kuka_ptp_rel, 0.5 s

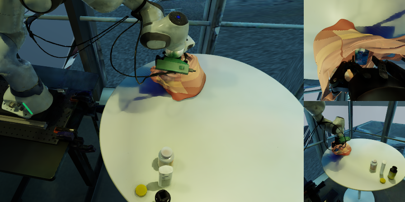R joints 4 31 15 -109 5 138 -75, 587 236 56, -7 21 -97, -100 0 7, 70. Camera 655 -604 862, -11 63 -77, 98 18 0

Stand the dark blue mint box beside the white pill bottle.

PTP_REL {A1 0.22, A2 1.79, A3 -0.26, A4 0.40, A5 -0.37, A6 1.11, A7 0.10}
